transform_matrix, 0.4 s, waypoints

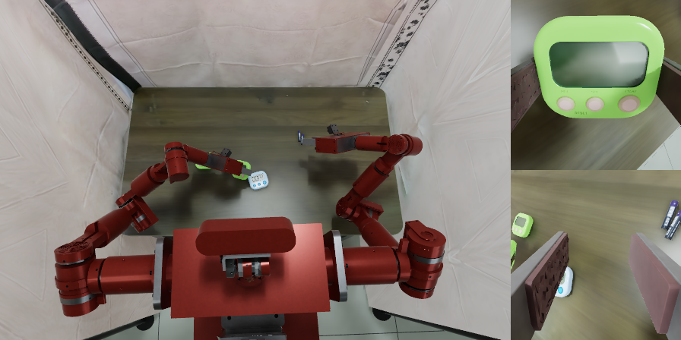R 406 -208 172, 36 61 -71, 32 -79 -52, 38. L 337 30 100, 4 -55 -83, -39 -77 50, 68. Camera -16 -18 1202, 30 0 -95, -4 -100 -1
right matrix: 0.879 0.318 0.355 0.406 0.042 -0.794 0.607 -0.208 0.475 -0.518 -0.711 0.172; gripper: 0.038
left matrix: 0.918 -0.395 0.041 0.337 -0.308 -0.773 -0.554 0.030 0.251 0.496 -0.831 0.100; gripper: 0.068

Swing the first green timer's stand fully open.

right matrix: 0.631 0.710 0.313 0.434 0.243 -0.564 0.789 -0.139 0.736 -0.422 -0.529 0.199
left matrix: 0.680 -0.733 0.008 0.378 -0.485 -0.457 -0.746 0.017 0.550 0.503 -0.666 0.130; gripper: 0.054
